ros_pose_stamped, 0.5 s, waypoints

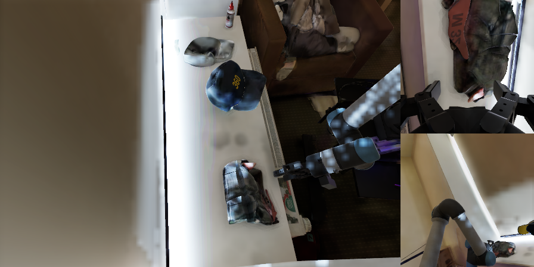R 530 285 82, 75 14 -64, 63 12 76, 78. Camera 800 591 975, 3 -45 -89, -100 -8 0
pose: {position: {x: 0.5299, y: 0.2848, z: 0.0823}, orientation: {x: 0.577, y: 0.699, z: 0.325, w: 0.269}}
gripper: {position: 0.0777}

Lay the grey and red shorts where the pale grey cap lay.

pose: {position: {x: 0.5162, y: 0.2828, z: 0.1116}, orientation: {x: 0.573, y: 0.702, z: 0.327, w: 0.270}}
gripper: {position: 0.0850}
